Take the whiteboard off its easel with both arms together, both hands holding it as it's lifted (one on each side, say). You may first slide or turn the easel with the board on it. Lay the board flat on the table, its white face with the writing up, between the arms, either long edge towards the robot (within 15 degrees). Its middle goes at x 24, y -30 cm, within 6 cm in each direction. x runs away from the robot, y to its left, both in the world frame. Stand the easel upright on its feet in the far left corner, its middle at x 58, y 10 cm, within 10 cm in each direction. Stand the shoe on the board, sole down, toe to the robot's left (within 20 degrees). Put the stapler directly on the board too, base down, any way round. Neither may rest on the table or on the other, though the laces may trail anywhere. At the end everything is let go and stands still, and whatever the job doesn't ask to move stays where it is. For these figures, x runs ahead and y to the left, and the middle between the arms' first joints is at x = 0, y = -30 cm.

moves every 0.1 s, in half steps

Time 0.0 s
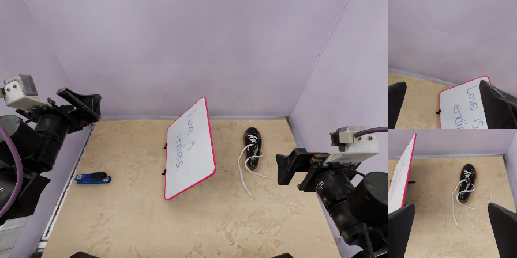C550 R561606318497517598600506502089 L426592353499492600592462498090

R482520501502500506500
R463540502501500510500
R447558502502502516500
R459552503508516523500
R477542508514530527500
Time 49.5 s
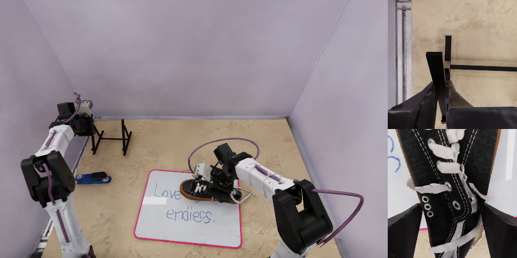C550 R525710339465594504520503598071 L374698413497571570600501502012

R461470500511490518490 L497552505495500495490
R462466504512492520490 L497552505495500495490
R462466506511492518490 L499552502495500495490
R462466506511492518490 L499550502495500495490
R462466506511492518490 L499546502495500495490
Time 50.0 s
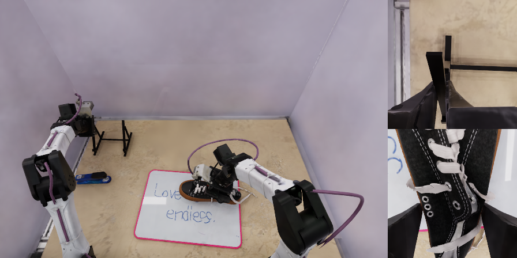C550 R524710339464593505519503598071 L374701414498572570600501502012

R466468505511492518490 L499532498497500495490
R474476505508494514490 L499512498
R486488504505496509490
R496502501
R502508499
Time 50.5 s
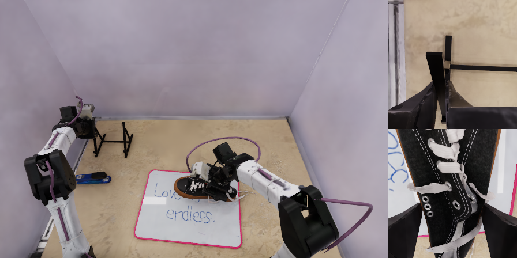C550 R520705340457590508516499599071 L374704414499572569600499502012

R504508499
R504508499
R503508497
R503508497
R503508497
R504506499
R502506499
R502506499
R502506501 L499496496498500501540
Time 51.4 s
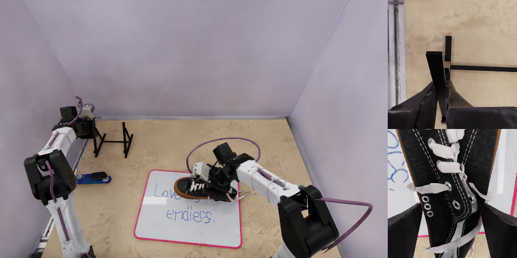C550 R520705340457590508516499599071 L374705414499572569600499502013

R502508501 L500494494498500501540
R501510502 L500482484498500501540
R499508504501502498490 L500468471498500501509
R499508504 L500446454499504502500
R499508504501502496490 L500420446501508504500
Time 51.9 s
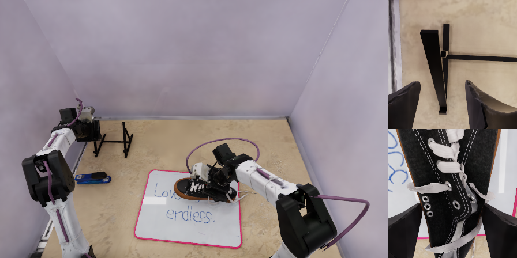C550 R520707340457590507516500599071 L374704409500575567600498502055

R499510504 L501412444500522508500
R499512504 L506420445498532509500
R500510506 L512446443490546511500
R500510508503502495490 L518474437485554512500
R500510508502502493490 L522488434481558513500
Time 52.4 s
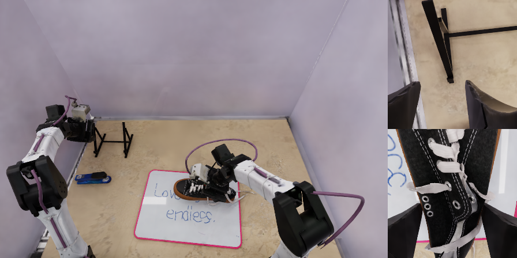C550 R519709340457590506515500599071 L374694399507577564599504484055

R502512506502502493490 L524484436483562513500
R502510506502504493490 L522474436485564514500
R502508508502504493490 L521466438489564513500
R502508508502504493490 L519464439492564515500
R502512508500504494490 L521466438491564513500
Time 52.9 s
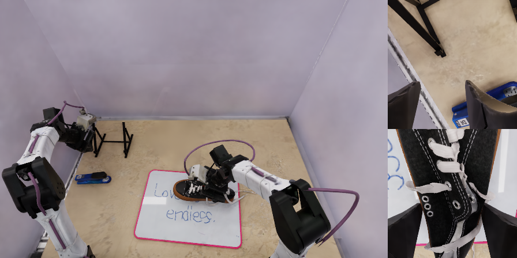C550 R518711340459591506514500599071 L376695388520584550588507452055

R502510508500504494490 L521472438489564513500
R503508510502504493490 L523476438489566513500
R501506510503504495490 L522480436489564511500
R501506510505504495490 L522482434487564512500
R501506510503504495490 L521482432486564510500
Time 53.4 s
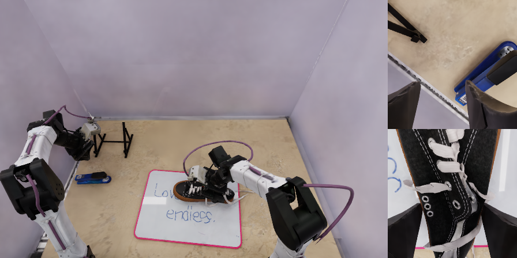C550 R518713341460591505514501599071 L379695378528590534565508425055

R501508510502504493490 L519486433486564510500
R502510508502506493490 L519488431487564512500
R502508508502506493490 L516490429485562514500
R501506510502506493490 L516494427483560515500
R501504510502504493490 L516500429481554513500
